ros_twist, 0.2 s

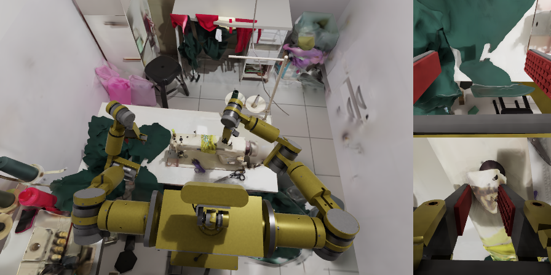R 461 -71 236, 0 0 -100, -93 36 0, 29. L 405 435 225, -2 2 -100, 2 -100 -2, 83. Camera -40 21 1326, 42 2 -91, 8 -100 1

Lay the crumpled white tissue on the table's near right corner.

right_twist: {linear: {x: 0.000, y: 0.000, z: 0.000}, angular: {x: 0.00, y: 0.00, z: 0.00}}
right_gripper: {position: 0.023}
left_twist: {linear: {x: 0.000, y: 0.000, z: 0.000}, angular: {x: 0.00, y: 0.00, z: 0.00}}
left_gripper: {position: 0.083}
